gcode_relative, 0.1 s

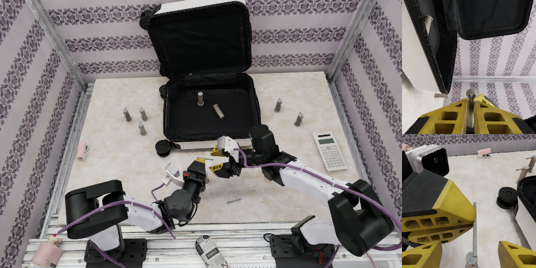R 234 -26 173, 13 93 -35, 99 -14 -1, 46. L 232 9 175, 94 -34 0, 0 0 100, 3. Camera -174 -15 977, 54 3 -84, -2 -100 -4

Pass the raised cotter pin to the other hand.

T1 G91 G1 X1.2 Y0.4 Z0.8 A0.1 B0.0 C-0.3 S44.7
T2 G91 G1 X-0.1 Y0.3 Z-0.5 A0.0 B0.0 C0.0 S0.0
